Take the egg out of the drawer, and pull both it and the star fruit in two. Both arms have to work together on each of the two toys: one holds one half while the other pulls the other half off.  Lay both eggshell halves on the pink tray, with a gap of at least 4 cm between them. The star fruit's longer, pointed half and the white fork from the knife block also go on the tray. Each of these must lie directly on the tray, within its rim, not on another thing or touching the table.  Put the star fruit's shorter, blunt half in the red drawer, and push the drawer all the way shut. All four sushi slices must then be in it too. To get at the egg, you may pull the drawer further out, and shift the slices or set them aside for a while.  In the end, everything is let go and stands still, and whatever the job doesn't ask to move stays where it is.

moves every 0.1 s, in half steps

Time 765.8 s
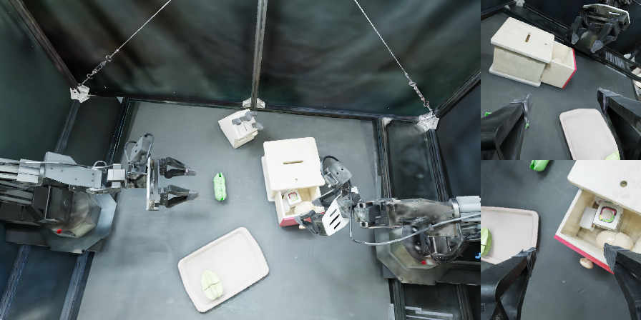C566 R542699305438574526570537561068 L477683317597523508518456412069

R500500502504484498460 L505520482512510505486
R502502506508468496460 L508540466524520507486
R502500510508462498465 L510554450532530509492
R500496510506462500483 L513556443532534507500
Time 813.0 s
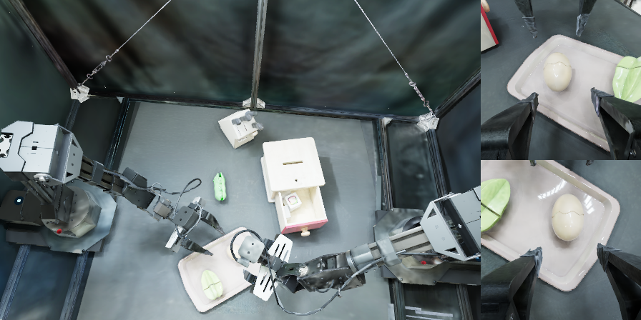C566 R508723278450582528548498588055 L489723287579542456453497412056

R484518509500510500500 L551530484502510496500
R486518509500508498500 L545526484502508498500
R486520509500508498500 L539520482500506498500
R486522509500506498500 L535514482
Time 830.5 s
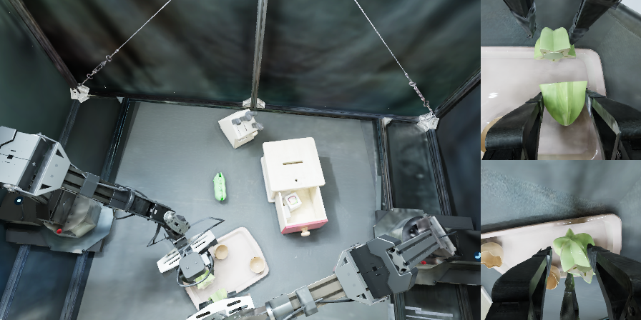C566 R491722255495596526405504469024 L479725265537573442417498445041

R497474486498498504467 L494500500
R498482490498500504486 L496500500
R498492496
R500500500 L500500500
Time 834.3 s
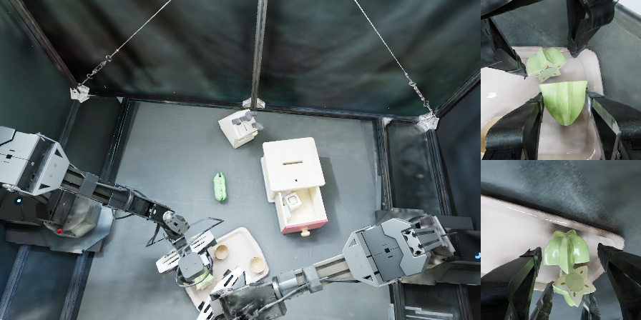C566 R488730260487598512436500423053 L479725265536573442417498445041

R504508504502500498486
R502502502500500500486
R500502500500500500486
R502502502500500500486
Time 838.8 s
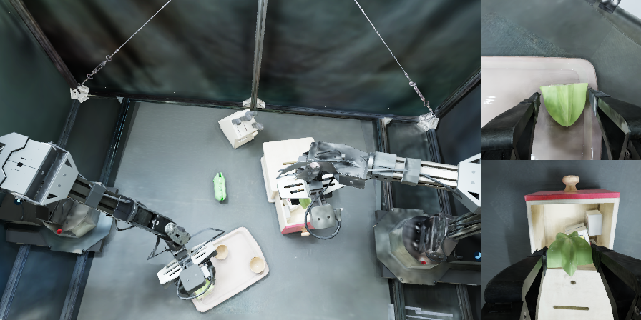C566 R546702312511599487402509484041 L479729259536573442417498445051

R502498490 L491456514
R500498492 L489442518
R502498492 L489448522
R500496492 L491460524
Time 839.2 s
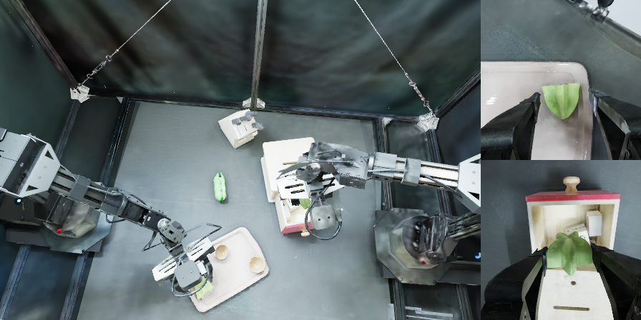C566 R546702312511599487402509484041 L478720261536573442416498446051

R500498494 L493478518
L493482516
L493482516
L493480514
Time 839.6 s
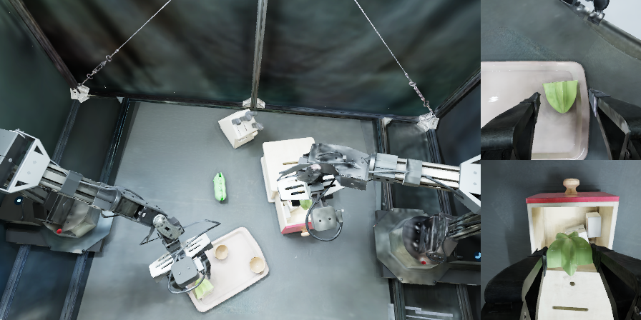C566 R546701311511599487402509483041 L477717262536573442416498446051

L495484514
L495484514
L497484514
L497484514
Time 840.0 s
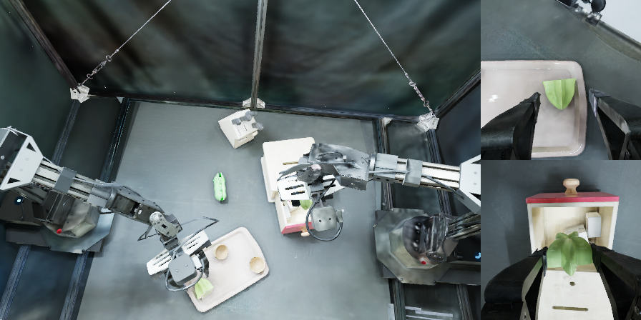C566 R546701311511599487402508483041 L476714263536573442416498446051

L499488512
L502492510
L504498510
L504498508
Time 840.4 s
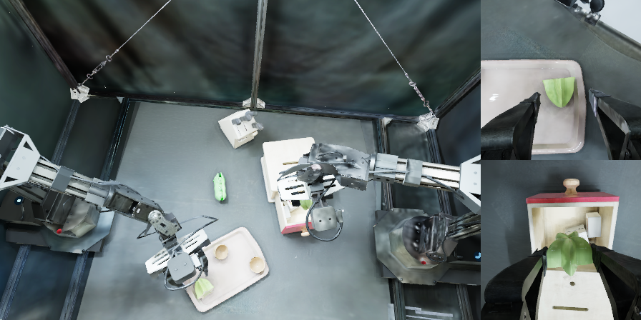C566 R546701311511599487402509483041 L475713264535573442416498446051

L504498508
L504498508
L502498506
hold
hold
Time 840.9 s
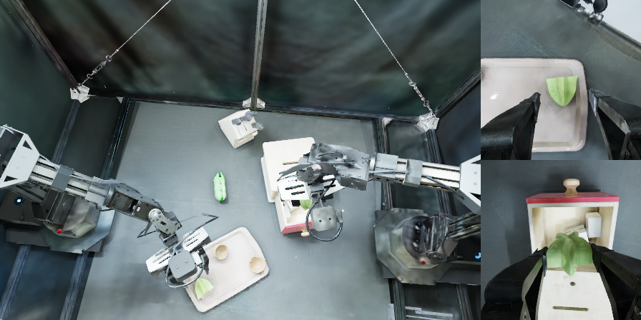C566 R546701311511599487402509483041 L476713264536573442416498445051

hold
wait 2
R500532500500500494490
R502560498501498488490
R502554498500498490490
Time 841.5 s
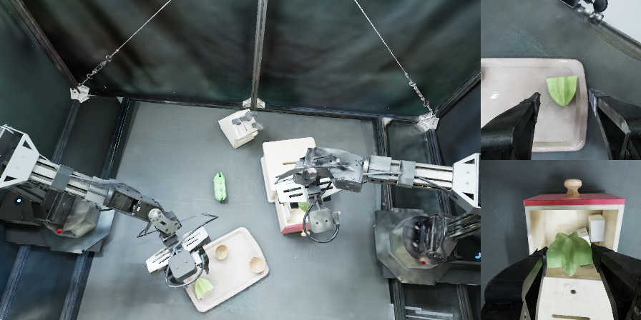C566 R546706311514598487402512483041 L476713264536573442416498445051

R504558498503498488490
R504568500503498486490
R508574496501498488490
R510568498500498492490
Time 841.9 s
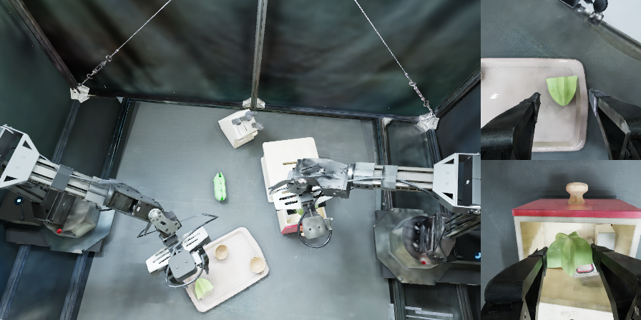C566 R547716310520597488403518482041 L476713264536573442416498445051

R510560496
R510558496
R508536496
R506520500
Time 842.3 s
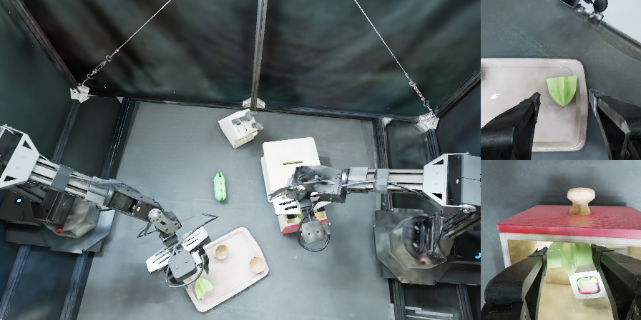C566 R548724310520597488403518482041 L476713264536573442416498445051

R504510500
R502508500
R504508500500500498514
R502506502500500498508
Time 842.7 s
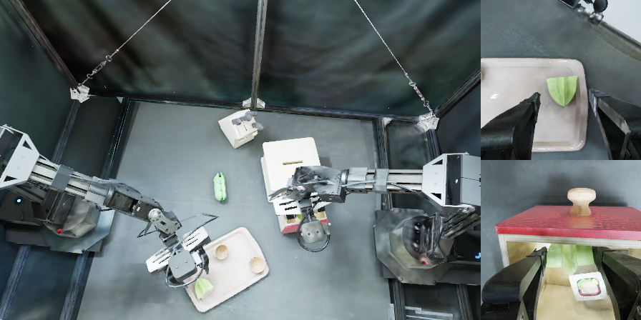C566 R549724310521597489403518482047 L476713264536573442416498445051

R502504500
hold
hold
hold
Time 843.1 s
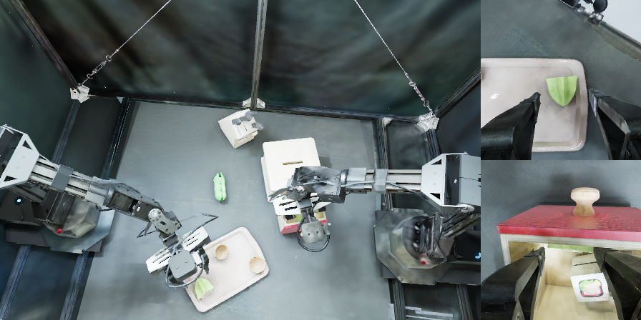C566 R549725310521597488403519482048 L476713264536573442416498445051

R496480502
R492458506
R486436509500502508500
R481422513499502516500
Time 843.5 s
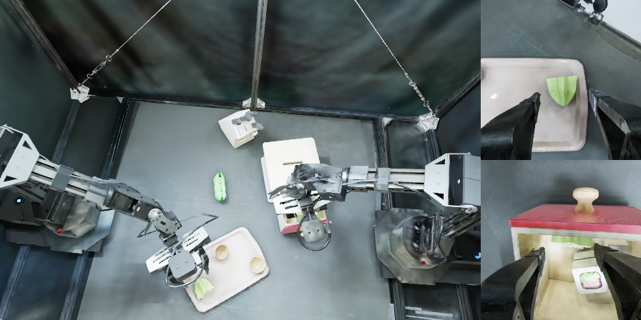C566 R549719310522597488404519482048 L476713264536573442416498445051

R479410515499504526500
R483406517497506530500
R487432515499504524500
R489462512499504514500
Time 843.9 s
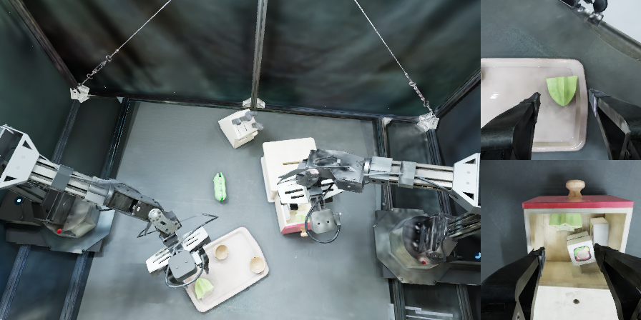C566 R547709311510598486402508483048 L476713264536573442416498445051

R492480508502502508500
R492484508502502506500
R492484508502502506500
R492486510
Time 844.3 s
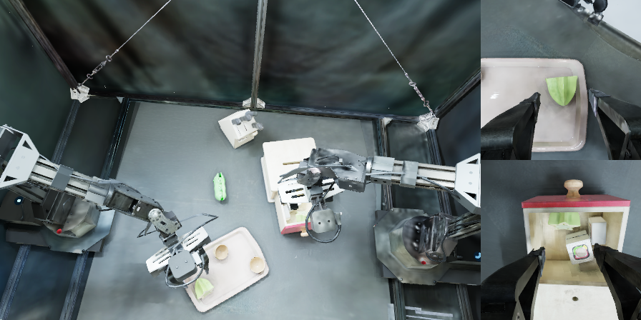C566 R547708311509599486402506483048 L476713264536573442416498445051

R496488508
R496492506
R498494502
R498498500
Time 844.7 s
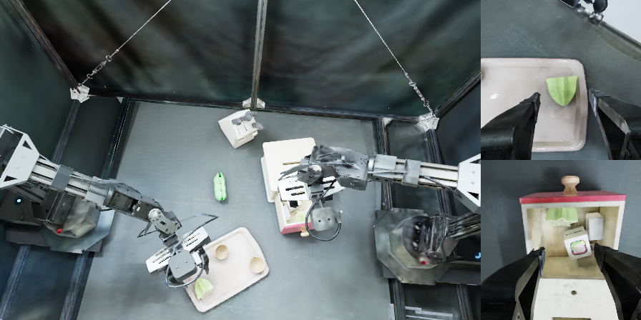C566 R546706312507599486401505484048 L476713264536573442416498445051

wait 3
R503504472514500503493
R506506444530500507493
R509508440526496505486
R509512432528492505486 L505490520496488510476
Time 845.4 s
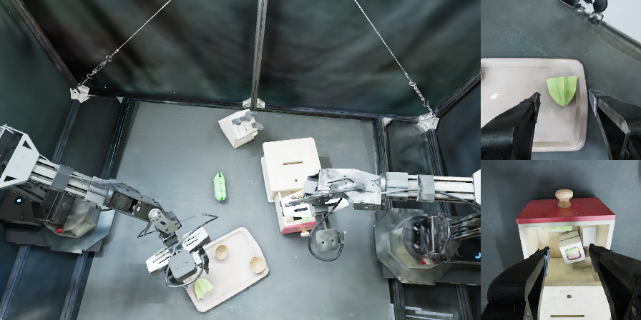C566 R546706305502600500401502486035 L476713265536573442417497444046

R515518433534498504486 L508480538493478522476
R513516443528496503486 L512478537495482516486
R512528444526492503486 L514476543497480516500
R514540453530498503487 L514472545497474522500
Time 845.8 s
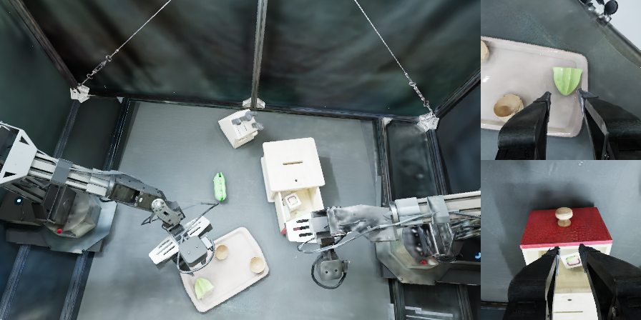C566 R547708296498598517401500488015 L477710271534576444427484434028

R512564454530496503492 L518470555499470526500
R510582462526492499500 L519472557501470524500
R511570482516494497500 L514480543501480516500
R510566500512496497500 L514480541503478516500
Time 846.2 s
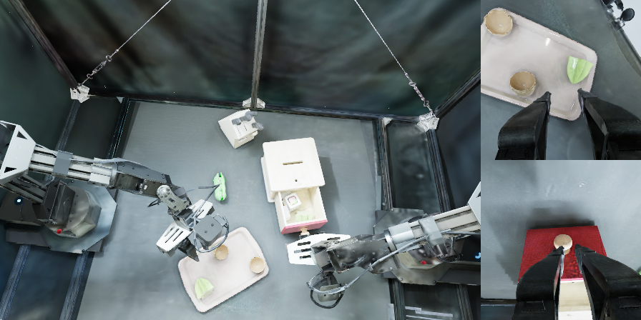C566 R547717291495595529401499487009 L479706279531580449443473422028

R507568514512498497500 L518478547505472520500
R506554538510498496500 L522476553507468524500
R503532558506496494500 L521482557509466524500
R503520578504498494500 L519486559511466525500
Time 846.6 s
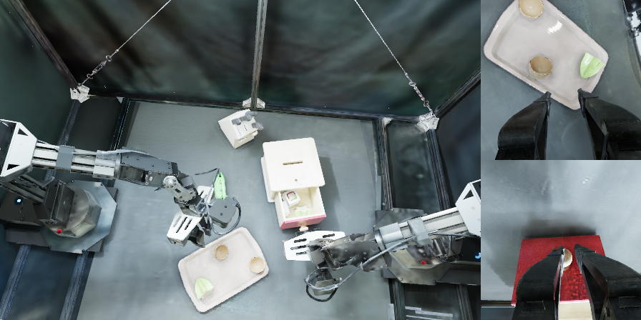C566 R546723297494594533401499485009 L482702287528586458465468412028

R500516584 L519488557513466525500
R502516582 L520490553513466525500
R502518580 L522490553515466523500
R501516572 L522492553517464521500
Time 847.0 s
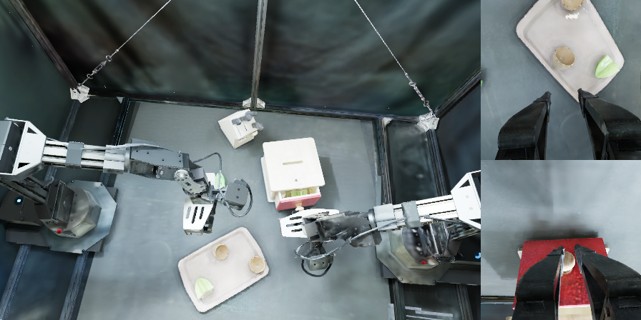C566 R545724310495594533401500485009 L485700296522593470491472405028

R499514564 L522492553517464519500
R496510548 L520494551517464517500
R498510536 L522492553519464515500
R497508520 L520494551521462515500
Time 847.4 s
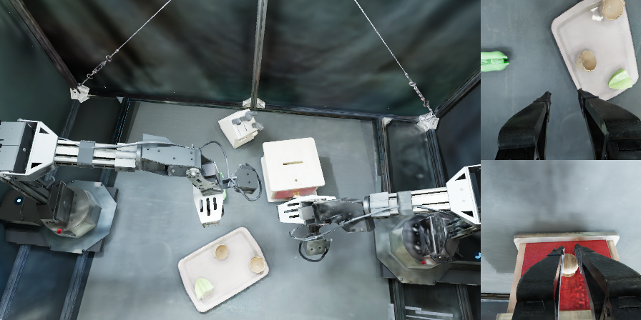C566 R544725318496594533401500486009 L488699304516597484518481403028

R500508510 L520496549521462515500
R500506508 L520496547521464513500
R500506508 L522496545522464511500
R500506508 L522496543524464509500
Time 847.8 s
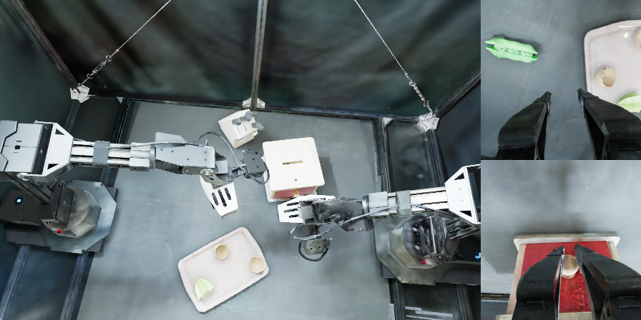C566 R544725318496594533401501485009 L490698312509600499543495410028

R502506506 L520496541524464507500
R505490484500500500537 L520498539524464507500
R510476462500500500537 L520500539524464505500
R520454447500500500524 L518498535524468503500
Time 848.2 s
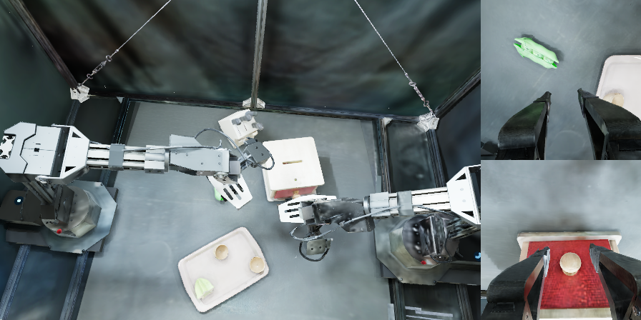C566 R545723317497594534401502486042 L493699319503599513564509423028

R527442435500498500506 L517496531522472503500
R533444439 L515496527520478503500
R539446442 L515498525520478501500
R541444444 L515496527520476499500
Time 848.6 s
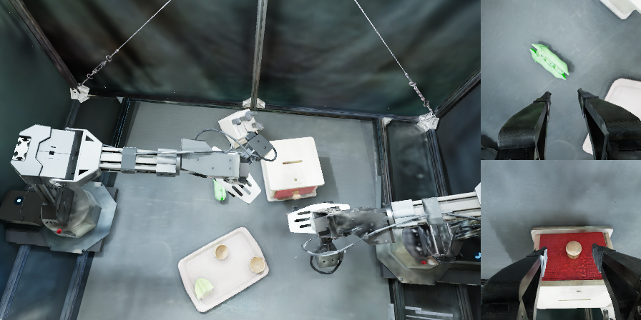C566 R549712309496594535401501486044 L495699323498597524575517436028

R543444444 L515496525520476499500
R530466459 L517496529524474499500
R515486475 L519498533526470497500
R507498484 L518498537528466495500
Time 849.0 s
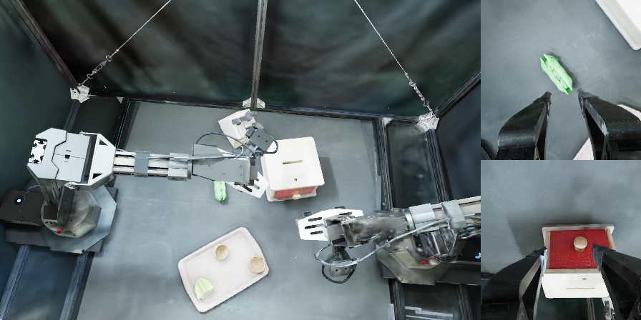C566 R553707304497594535401502486044 L498700328492593535586524455028

R505500486 L518500537530466495500
R503500486 L518500537530466495500
R505500486 L520498535532466493500
R504500490 L520498535532466491500
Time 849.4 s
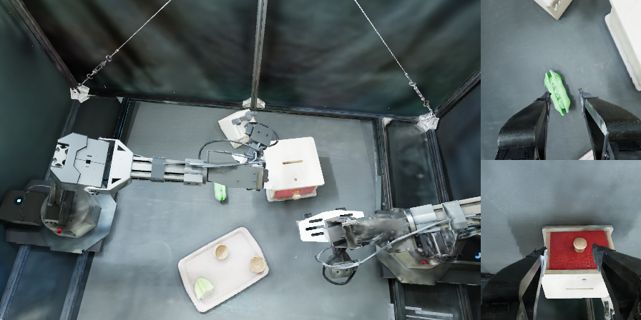C566 R553706303496594534401501485044 L501702334485587547594527480028

R502500494 L520496535533468489500
R504502498 L518496535533468489500
R502504498 L518496535534468490500
R502504498 L519498533535470488500
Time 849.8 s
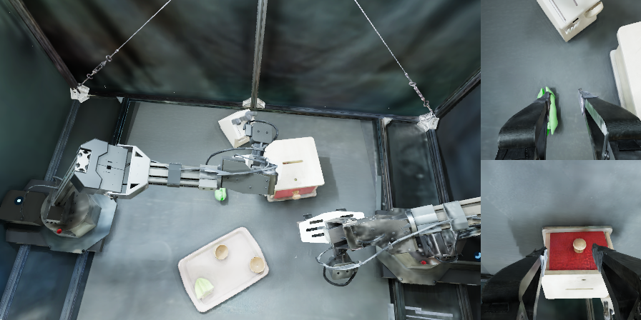C566 R553706303496594534401501485044 L504703340479578558597522505028

L519496533535470486500
R504502500 L521496531535472484500
L519496531535472484500
L513494521524482491500
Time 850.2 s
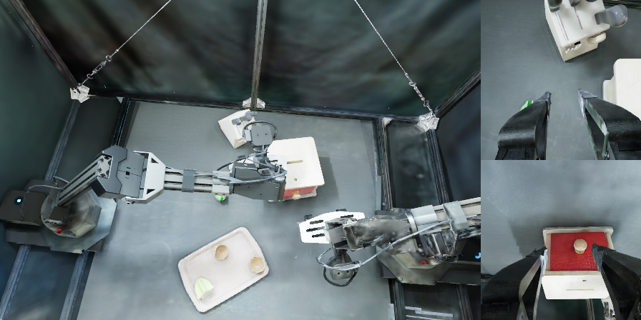C566 R553706303496594534401502485044 L506705345473569567596512526028

L511492519522486491500
L511492521523484487500
L511490521523484487500
L509488514516490493500
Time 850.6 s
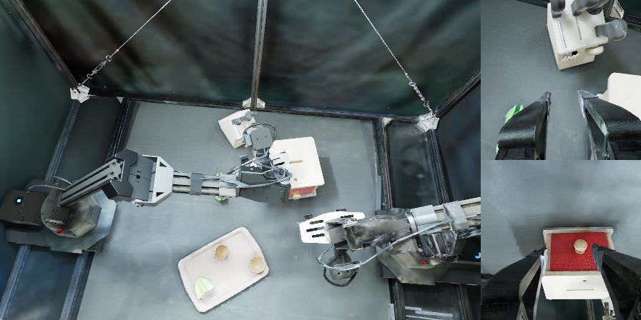C566 R553707303496594534401502485044 L508706348470563572593503536028

L507488514516490493500
L507490516518488491500
L509492518519488489500
L509488520519488489500
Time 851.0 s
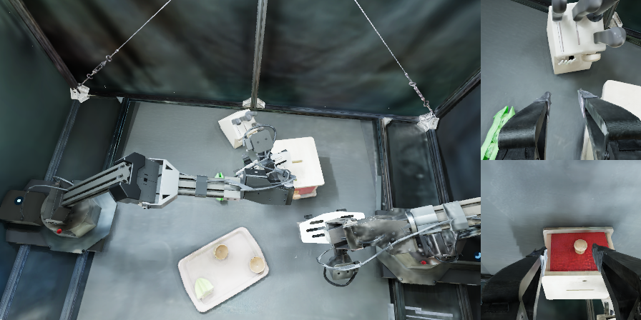C566 R554707303496594534401502485044 L510707350468559574591495542028

L507488514514492493500
L501486512510496496500
L500484510506498496500
L500484510506498498500
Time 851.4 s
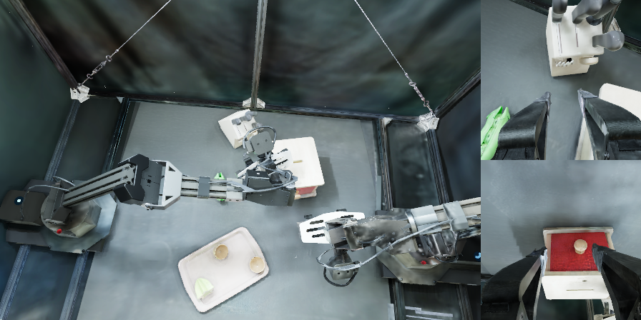C566 R554707303496594534401502485044 L510707350468557575589492544028

L500484508
L500484508
L500488508
L500490504
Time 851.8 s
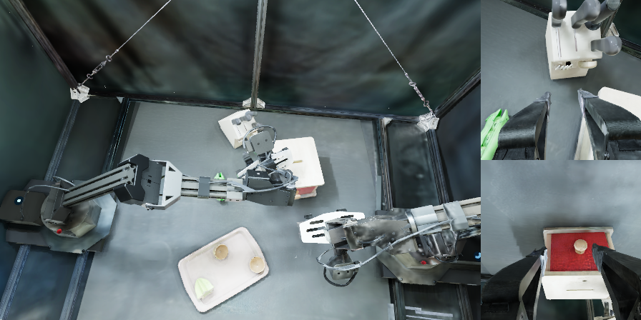C566 R554707303496594534401502485044 L510706351467555577589491544028

L500494504
L500494502
L500494502
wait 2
L489512520492508492500
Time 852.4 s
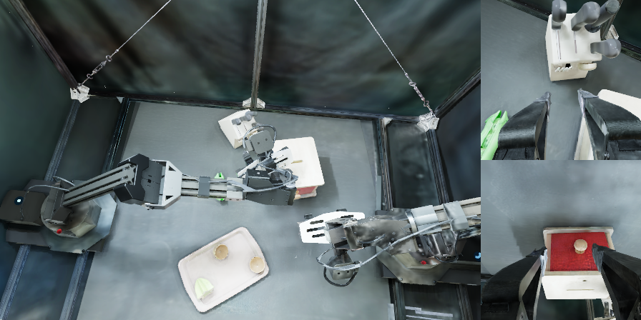C566 R554706303496594534401502485044 L510706352468555577589491544028

L480524535489514487500
L480522537488512489500
L481524533490510494500
L483526525492508494500
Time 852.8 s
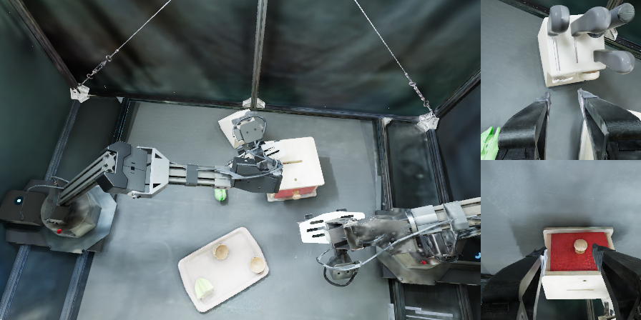C566 R554706303496594534401502485044 L507710358477561575592487538028

L485522519494508496500
L489518518496504498500
L491518516
L491514514
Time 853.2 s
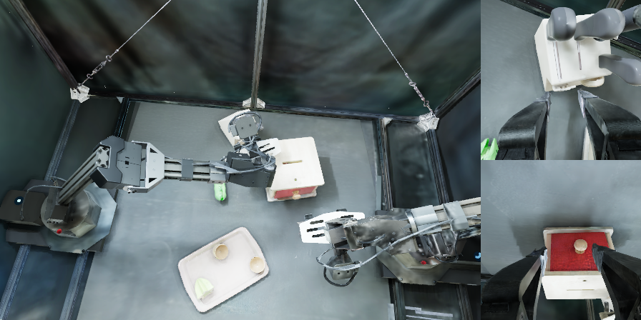C566 R554706303496594534401502485044 L506713361480563575592486536028

L492512510
L494512508
L494510510
L493514512
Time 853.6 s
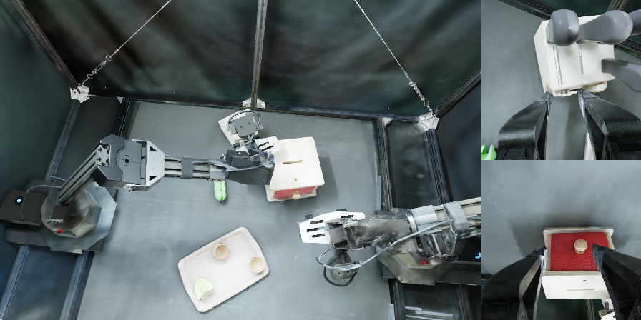C566 R554706303496594534401502485044 L505714363480563575592486536028

L493516512
L494512508
L494510504
L494510502
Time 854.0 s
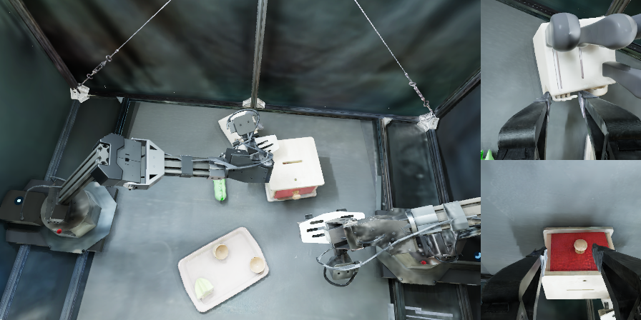C566 R554706303496594534401502485044 L505715364480564575592486536028

L494508502
L494510500
L496508500500500502495
L496506500500500502495
L498506500500500502492
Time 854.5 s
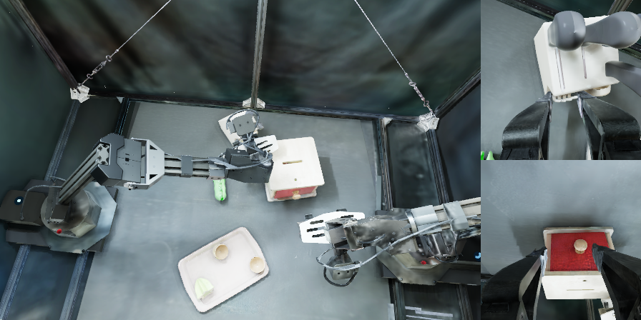C566 R554706303496594534401502485044 L505715365480563575592486536023

L498504500500500500492
L498504500500500500492
L498504500500500500495
L498504500498500500495
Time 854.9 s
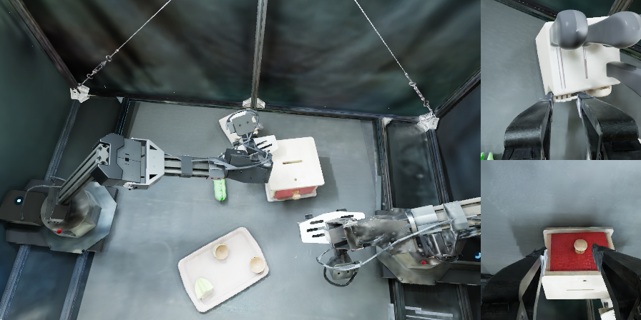C566 R554706303496594534401502485044 L505715365480563575592486536021

L500502498498500500506
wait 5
L504488492
L509476482
L517462473
